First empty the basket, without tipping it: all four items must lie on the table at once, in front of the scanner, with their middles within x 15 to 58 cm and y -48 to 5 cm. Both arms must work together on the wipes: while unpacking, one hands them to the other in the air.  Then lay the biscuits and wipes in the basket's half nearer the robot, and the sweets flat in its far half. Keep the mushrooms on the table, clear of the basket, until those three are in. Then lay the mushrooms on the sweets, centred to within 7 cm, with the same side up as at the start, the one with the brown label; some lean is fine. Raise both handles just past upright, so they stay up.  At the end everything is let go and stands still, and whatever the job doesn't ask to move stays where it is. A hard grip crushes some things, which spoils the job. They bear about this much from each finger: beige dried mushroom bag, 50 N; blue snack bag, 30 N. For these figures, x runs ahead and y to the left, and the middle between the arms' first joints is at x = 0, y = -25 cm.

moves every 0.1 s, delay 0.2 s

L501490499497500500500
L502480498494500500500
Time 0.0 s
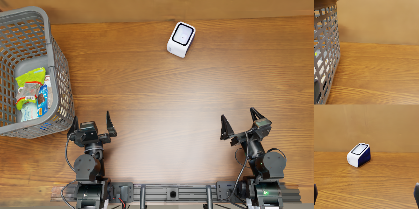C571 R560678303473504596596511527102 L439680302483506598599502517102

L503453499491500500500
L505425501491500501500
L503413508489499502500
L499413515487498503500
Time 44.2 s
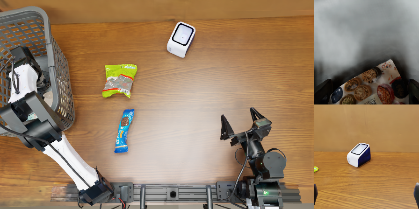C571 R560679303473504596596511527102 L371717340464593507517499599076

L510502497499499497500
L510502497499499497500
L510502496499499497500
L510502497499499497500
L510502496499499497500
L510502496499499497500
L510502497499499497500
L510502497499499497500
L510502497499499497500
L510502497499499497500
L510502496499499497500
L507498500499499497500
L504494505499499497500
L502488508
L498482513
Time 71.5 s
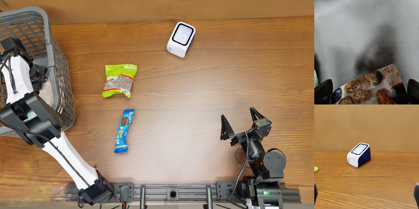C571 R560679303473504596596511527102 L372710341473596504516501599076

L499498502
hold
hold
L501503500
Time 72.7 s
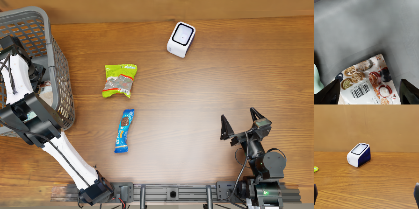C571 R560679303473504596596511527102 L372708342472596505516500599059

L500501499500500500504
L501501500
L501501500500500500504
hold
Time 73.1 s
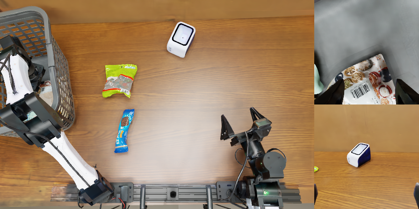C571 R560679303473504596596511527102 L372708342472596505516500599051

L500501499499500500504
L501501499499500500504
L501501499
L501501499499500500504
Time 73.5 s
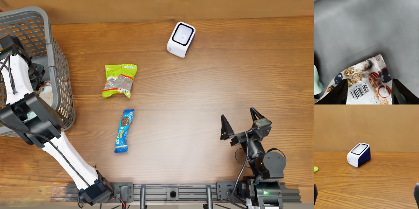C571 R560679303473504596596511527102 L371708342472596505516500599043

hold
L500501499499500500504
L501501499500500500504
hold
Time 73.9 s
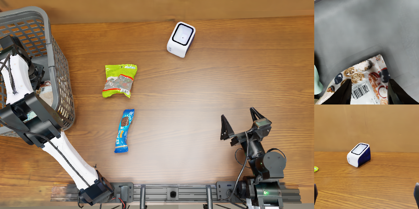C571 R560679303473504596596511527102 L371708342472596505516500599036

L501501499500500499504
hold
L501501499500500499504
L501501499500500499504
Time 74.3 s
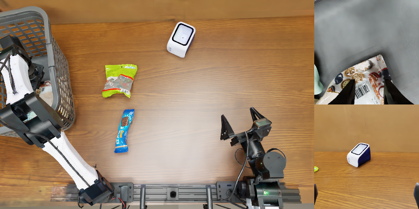C571 R560679303473504596596511527102 L371708342472596505516500599028

hold
L501501499500500499504
hold
L500500500500500500504
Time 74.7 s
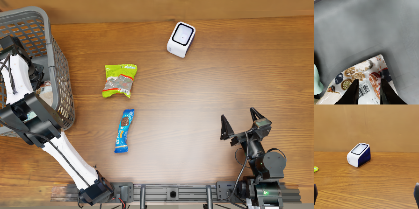C571 R560679303473504596596511527102 L371708342472596505516500599020

L500500500500500500504
hold
L500500500500500500504
hold
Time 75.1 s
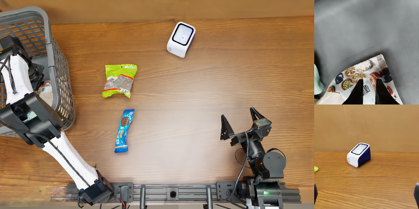C571 R560679303473504596596511527102 L372708342472596504516500599012

L500500500500500500504
L500500500500500500504
hold
L500500500500500500504
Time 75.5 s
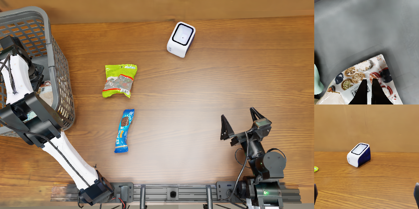C571 R560679303473504596596511527102 L372708342472596504516500599004

hold
L500500500500500500504
hold
L500500500500500500540
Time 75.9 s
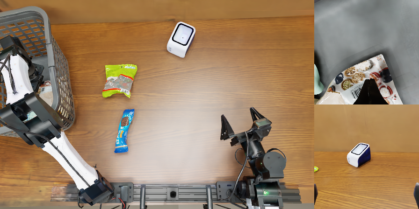C571 R560679303473504596596511527102 L372708342472596504516500599000

L500500500500500500540
L500500500500500500540
L500500500500500500540
L500500500500500500540
L500500500500500500527
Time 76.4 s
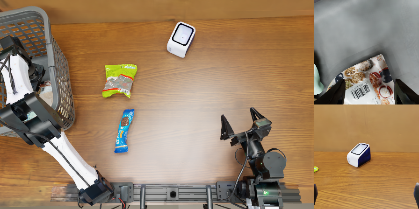C571 R560679303473504596596511527102 L372708342472596504516500599059

L500500500500500500512
hold
hold
hold
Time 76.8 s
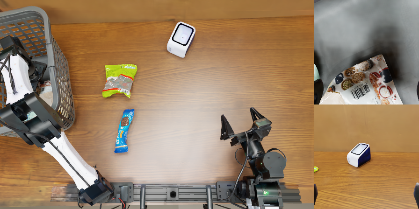C571 R560679303473504596596511527102 L372708342472596504516500599095

hold
L500506498501500498500
L499513497502500496500
L500515497503501495500
L498513497504500496500
L498510498503501497500
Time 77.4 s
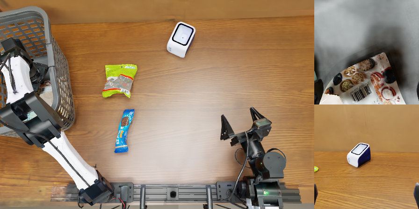C571 R560679303473504596596511527102 L372711341474597504516500599095

L500506500503501498500
L500503503
L500504502
L500502502
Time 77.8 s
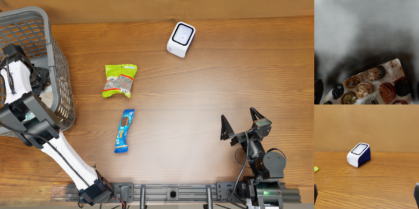C571 R560679303473504596596511527102 L372717340477597505515498599095

L500501502
L500501502
L501502502
L501503501
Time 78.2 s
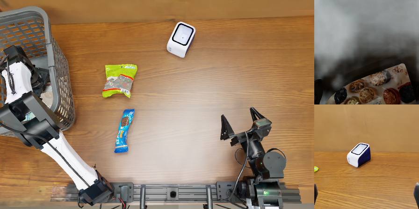C571 R560679303473504596596511527102 L372718340477597506515497599095

L501503501
L501503501
L500503501
L501503502
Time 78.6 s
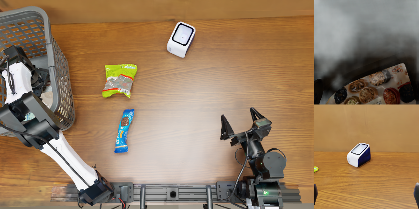C571 R560679303473504596596511527102 L372718340476597507515497599095

L501503502
L500503501
L501503501
L501503501
L501503500
L501503500
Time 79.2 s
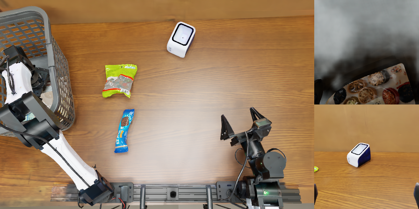C571 R560679303473504596596511527102 L372718340476597507516497599095

L501502500
L501502500
L501502500
L501502500
L501503500
L501502500
L501501500
L501499500
L503499501
L504499502
L504499502
L504499501
L503500501499500500495
L503501501499500500495
L502501500500500500494
L502501500
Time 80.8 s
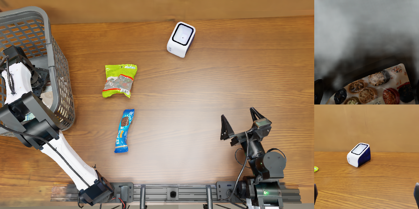C571 R560679303473504596596511527102 L372718340477597508516496599093

L502501500
L502501500
L503501501
L502501501
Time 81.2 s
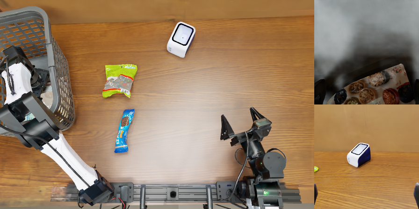C571 R560679303473504596596511527102 L372718340476597508516496599089

L502501500
L502501501
L502501500
L502501500
L502501500
L502501500
L502501500
L502501500
L502501500
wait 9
L501501500500500499495
L501501500500500499495
L501501501500500499495
hold
hold
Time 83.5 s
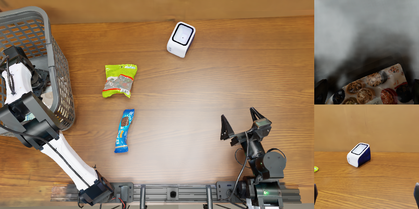C571 R560679303473504596596511527102 L372718340476597507516496599085

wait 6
L500500502
L500500502
L500500502500500500495
L500500502500500500495
L499500502500500500495
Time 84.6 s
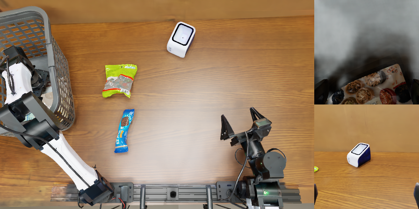C571 R560679303473504596596511527102 L372718340476597507516496599083

hold
hold
hold
L500500501500500501495
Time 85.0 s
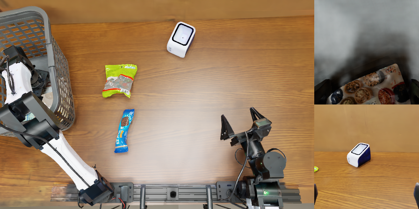C571 R560679303473504596596511527102 L372718340477597507516497599079

L500500500500500501508
hold
hold
hold
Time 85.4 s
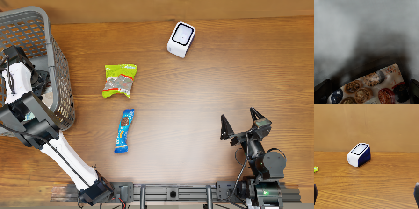C571 R560679303473504596596511527102 L372718340477597507516497599078

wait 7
L500501499500500500506
hold
hold
hold
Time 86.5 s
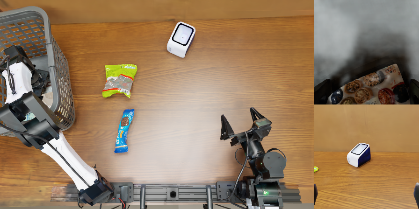C571 R560679303473504596596511527102 L372718340476597507516497599078

hold
L499499500
L498499501
L496498502
L495497503
L493496504
L492495504
L491494505500500502500
L490493505
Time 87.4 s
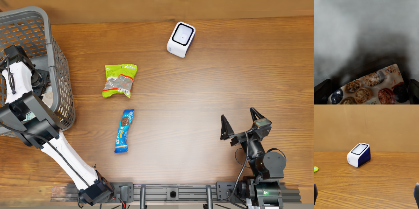C571 R560679303473504596596511527102 L372718340477597507516497599078

L489492504500499504500
L488491503500499504500
L487490503500499505500
L486489503500499506500
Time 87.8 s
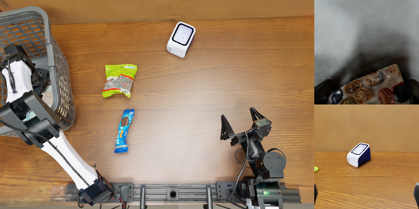C571 R560679303473504596596511527102 L372718341477597506516497599078

L486489501499499506500
L487489500499499505500
L487489500499499505500
L487489499499499505500
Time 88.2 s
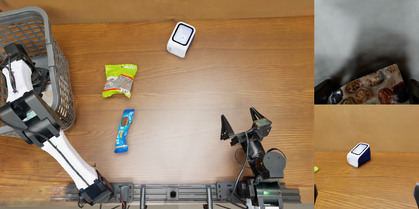C571 R560679303473504596596511527102 L372718342476597507517497599078

L487489499500499505500
L487489499500499505500
L488490499500499505500
L489490498500499504500
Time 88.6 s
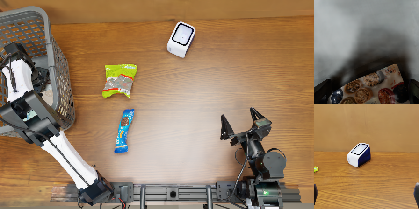C571 R560679303473504596596511527102 L371718343476597507517497599078

L490491497499499504500
L492494496499499503500
L493497496
L495498496
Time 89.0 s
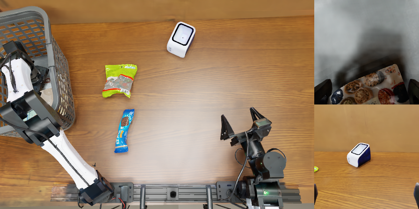C571 R560679303473504596596511527102 L370716343474596507516498599077

L497498498
L499499499
hold
hold
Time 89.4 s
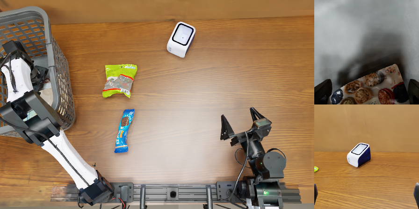C571 R560679303473504596596511527102 L370715343473596506516498599077

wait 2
L499501499
L499502499
L500503499
L500503499500500500514
L500503499500500500508
L500503499
L500503499
L500503499
